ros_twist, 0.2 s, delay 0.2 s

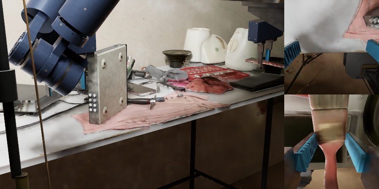R 377 -456 90, 7 -8 -99, 0 -100 8, 38. L 325 428 129, 0 -1 -100, 1 -100 1, 92. Camera -616 924 394, 76 -60 -26, -62 -79 0

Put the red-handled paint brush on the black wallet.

right_twist: {linear: {x: -0.001, y: -0.001, z: -0.028}, angular: {x: 0.00, y: 0.00, z: 0.00}}
right_gripper: {position: 0.000}
left_twist: {linear: {x: 0.000, y: 0.000, z: 0.000}, angular: {x: 0.00, y: 0.00, z: 0.00}}
left_gripper: {position: 0.091}
